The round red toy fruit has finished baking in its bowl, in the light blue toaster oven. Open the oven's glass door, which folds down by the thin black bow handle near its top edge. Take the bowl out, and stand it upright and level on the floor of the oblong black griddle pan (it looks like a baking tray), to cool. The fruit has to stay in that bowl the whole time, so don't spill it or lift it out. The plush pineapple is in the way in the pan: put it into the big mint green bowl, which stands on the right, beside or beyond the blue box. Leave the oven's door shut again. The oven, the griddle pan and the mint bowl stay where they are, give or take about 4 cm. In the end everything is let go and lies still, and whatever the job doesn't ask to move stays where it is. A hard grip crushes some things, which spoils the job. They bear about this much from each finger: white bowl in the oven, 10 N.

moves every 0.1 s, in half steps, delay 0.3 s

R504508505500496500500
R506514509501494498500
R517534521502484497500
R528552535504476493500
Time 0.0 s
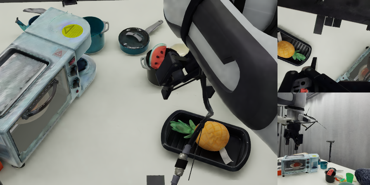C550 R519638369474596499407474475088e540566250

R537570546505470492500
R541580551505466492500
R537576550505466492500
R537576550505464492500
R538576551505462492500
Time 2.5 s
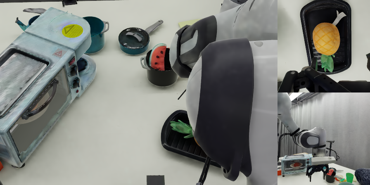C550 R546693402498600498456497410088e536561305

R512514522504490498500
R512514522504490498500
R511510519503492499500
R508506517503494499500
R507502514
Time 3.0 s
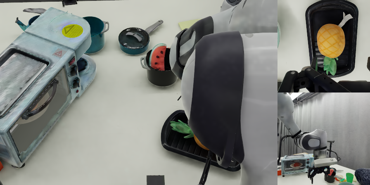C550 R547696404500600498461499408088e535562309

R506498513
R504498512
R505498510
R502498508
R499500504
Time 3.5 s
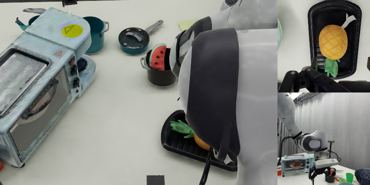C550 R548697405501600499463499407088e535563311

R498500503
hold
hold
hold
hold
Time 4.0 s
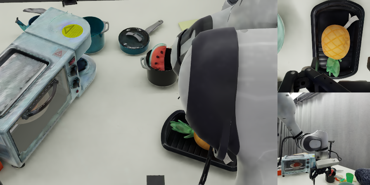C550 R549697407501600500464500407088e535563311

hold
R499520497
R499538497500504500500
R500566493500506500500
R499588490500508500500
R499588487500508500500
R498592489
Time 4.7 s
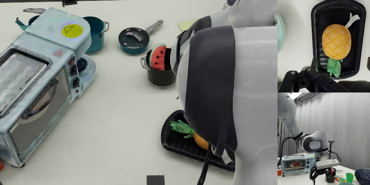C550 R549700407500600500462500407088e534564313

R495586492
R494568494
R494560494
R497552498
R498544499
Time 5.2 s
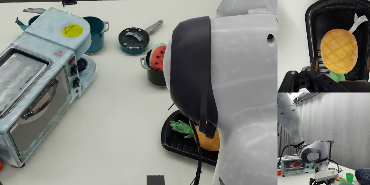C550 R549715406501600500459501409088e532569324

R497540501
R497530501
R496524502
R496520502
R496520502
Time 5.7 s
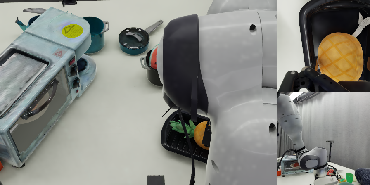C550 R549724405501600500459501409088e530573331

R494520501
R494522501
R494518501
R494512501
R494506501
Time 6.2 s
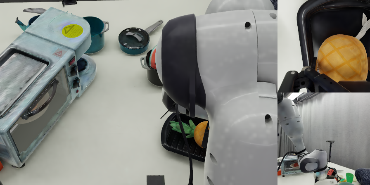C550 R549728405501600500459501409088e530575334

R494502501501500503460
R494502501501500503460
R496500499501500503460
R497502498499500502460
R494504494499500502460
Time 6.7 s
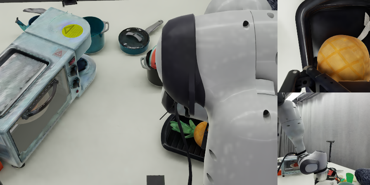C550 R549730406501600500459501409080e530576335

R494504494499500502460
R494504494499500502460
R494504494
R494502494
R494502494
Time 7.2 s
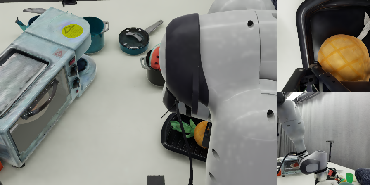C550 R549730406500600501459501409072e531576335

R495502492
R497502493
R497502493
R497502493
R497502493
R497502493
R497502493
R497502493
R497502493
R497502493
R497502493
R497502493
R497502493
R497502493
R497480493
R497458493
R501414496499504502490
R504372498499506502490
R520342510506518506490
R531328522510532511490
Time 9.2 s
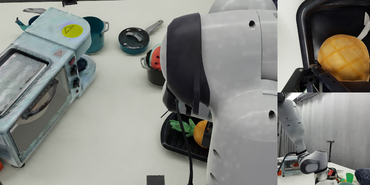C550 R549728407500600501459501409072e532574332

R550348537513542516490
R562372548514548519490
R568408556514548519490
R569434562512546518490
R560454558509538515490
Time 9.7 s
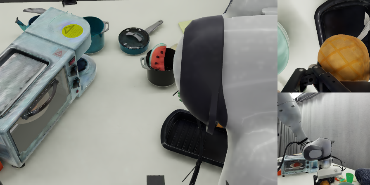C550 R553706413495600508447504415072e535567321

R559468563507536514490
R562476569506536516490
R562482569507536514490
R564488570507532514490
R558494564506528513490
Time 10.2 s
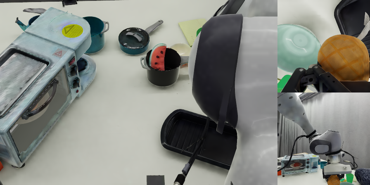C550 R566695424488597521426505433071e538567320

R552496560504524512490
R542498553505520510490
R534496546503516509490
R521494533503510507490
R517492528501508506490
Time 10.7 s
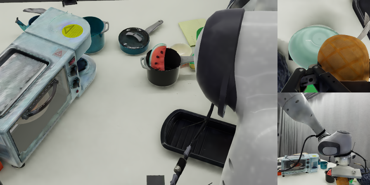C550 R576695434486595529415503448071e540571327

R514490526501508506490
R517490525501508506490
R517490525501508506490
R518490524501508506490
R518490524501508506490
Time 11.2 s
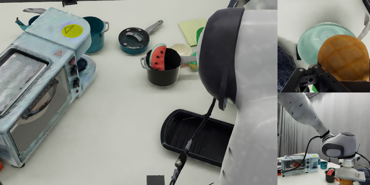C550 R579696438485594532412502453071e542573330

R513490520501506506490
R509490515501504506490
R505488510
R503488509
R503486509
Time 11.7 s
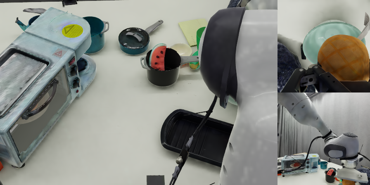C550 R582696441485593534410502456071e542574332

R503486509
R503488507
R503494502
hold
hold
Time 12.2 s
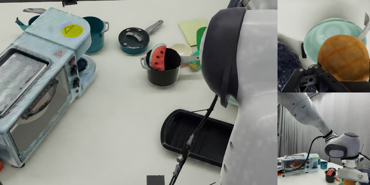C550 R582695442484593534410501456071e543575332

hold
hold
hold
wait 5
R496514507
R494528513
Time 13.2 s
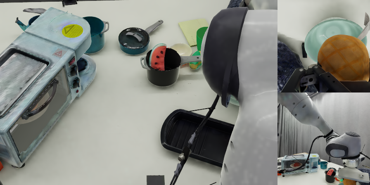C550 R582695442483593534410500457071e543575333

R490556522
R489576531
R492568531
R493572536
R498568537503498495490
R499556535506498494490
R501552532506498494490
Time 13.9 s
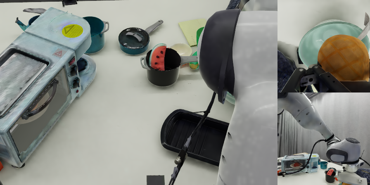C550 R579706445482593531410497458071e543580339

R502546530508498495490
R502540525508498495490
R505534522507498497490
R507524519507498497490
R508520517507498497490
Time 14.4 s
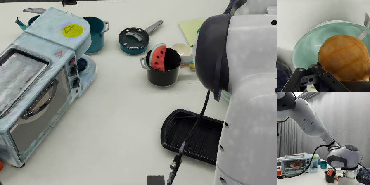C550 R577715449483594531409498458071e543586345

R508518517507498497490
R506518516507498497490
R505520515507498497490
R505520515508498495490
R506514513508498495517
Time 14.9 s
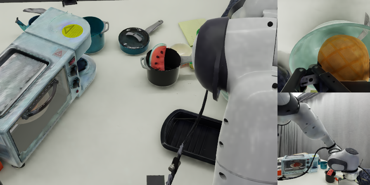C550 R577719450483594531410497458071e543589348

R507510512507498497517
R506504509507498497517
R507502507507498497510
R508502505507498497500
R507502504507498497500
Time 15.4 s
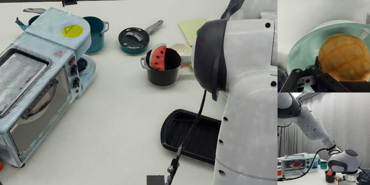C550 R577721451483594531410498457083e544591349

R506504502
R503504499
hold
hold
hold
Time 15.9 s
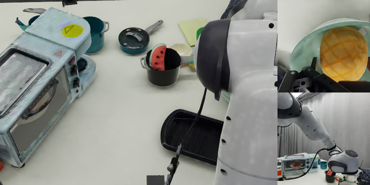C550 R578721452484593533410500457088e545591349

R498498496
R499498497
R499498497
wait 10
R504476491
R506456483
R512416467
R513384451497502501500
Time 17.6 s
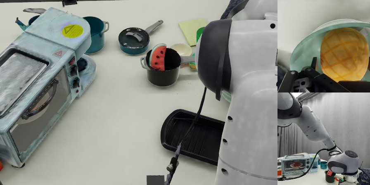C550 R578722452484593534410500457088e545591348

R504366438494502506500
R492360432490504508500
R463376433486508510500
R439396436482510512500
R413428446480512513500
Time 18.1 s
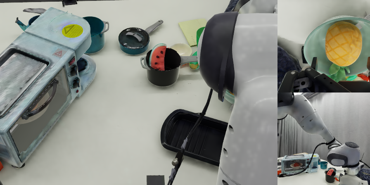C550 R582705448486593535410502457088e544582341

R402452456478512512500
R401468462479512510500
R427480469483510508500
R430484471483512508500
R429484473480512509500
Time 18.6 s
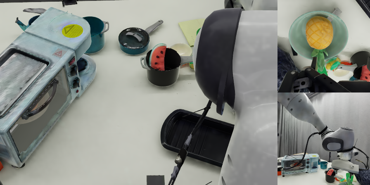C550 R570688441481594529408493462088e540571327

R419480474480514509500
R434482481483512508500
R429480480483512508500
R426480478481512507500
R417480477480512509500
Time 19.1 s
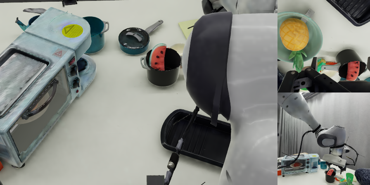C550 R554685437477595522406485469088e536568323

R431482481482510505500
R428482482482512505500
R425482480481512507500
R416480479480514509500
R432482484482510505500
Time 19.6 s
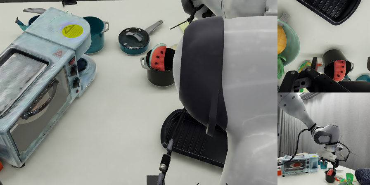C550 R538682435473595516406477477088e534567320

R429480485482512505500
R426480485481512507500
R417476484480514506500
R433478490482510505500
R429478492482512505500
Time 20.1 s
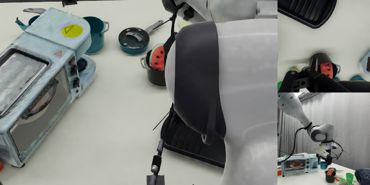C550 R525680432469595510406471484088e532566318

R426478492481512507500
R416478490480514509500
R429480495484512506500
R425480494483512508500
R419480493480514509500
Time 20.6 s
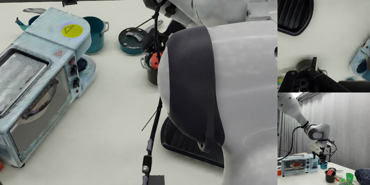C550 R510677429465594504406466492088e530565317

R410478492479514510500
R424482496483512508500
R421484496483512508500
R418488494481514507500
R409488493480514509500
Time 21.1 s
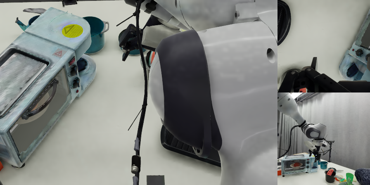C550 R494674426460592499408460501088e527565317

R423492497481512507500
R421494496481512507500
R418498497481512507500
R407500497480512509500
R422502499481510507500
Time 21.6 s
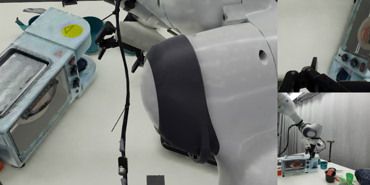C550 R479672423456589495411456510088e525566317

R418504497481510507500
R416506498480512506500
R406506494478512507500
R421506496482510505500
R420510495482510505500
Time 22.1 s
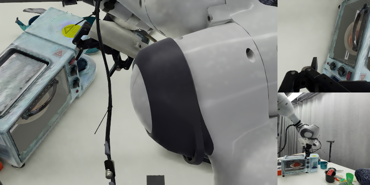C550 R466671420451587491413453517088e522566318

R415512495482512505500
R406514494481514507500
R419514500484512506500
R424516503485510505500
R431516507488512504500
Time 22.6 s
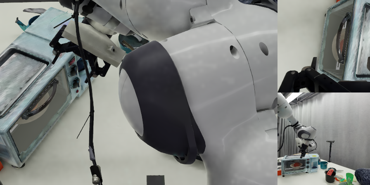C550 R450672415447583486417451526088e519568320

R434516510488512504500
R440516511491510503500
R447514511492510502500
R457512515492508502500
R462510514492508502500
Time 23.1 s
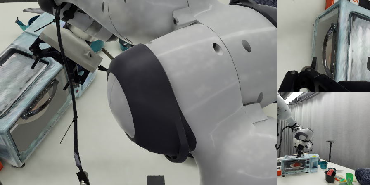C550 R439673412443581483419450531088e516569322

R466510516493508500500
R467510514493508500500
R467510514494508501500
R465510513494508501500
R471510515494506501500
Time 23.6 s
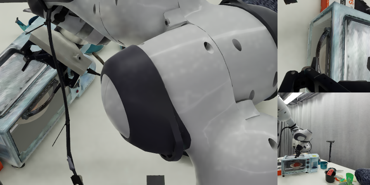C550 R434674411442580482421450534088e514571323

R476510515494506501500
R481508519496506499500
R482508520496506499500
R484506518496506499500
R484508518496506499500
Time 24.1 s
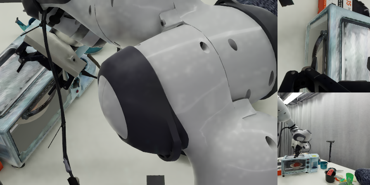C550 R431675410441579482421449535088e513571323

R487508516
R491506511
R496504507
hold
hold
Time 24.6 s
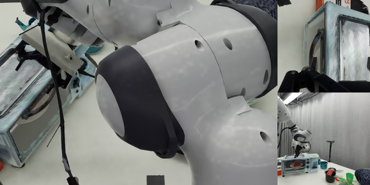C550 R429675412441579482422450538088e513572325

R501496498
R502496497
R502498497
R503498495
R503498495
R503498495
R503498495
R503498495
R495512497
R486524496
R479536499500502500500
R479546503
R483542508
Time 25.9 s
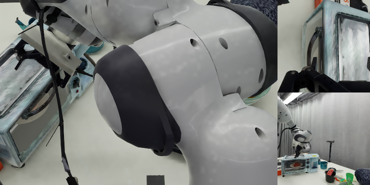C550 R428676413441579482422450539088e512573326

R486538510
R487532513
R486528515
R487522516
R486522517
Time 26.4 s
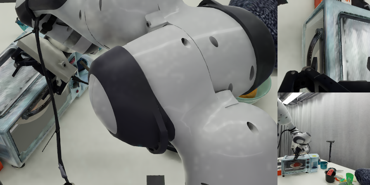C550 R426682412441579482423451541088e510575328

R485522519
R484524518
R484522518
R487518516
R490514515
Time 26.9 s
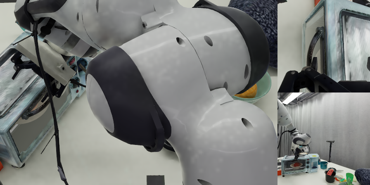C550 R425684412441579482423451541088e509576329

R493512514
R493510514
R493510514
R492508512
R495508508
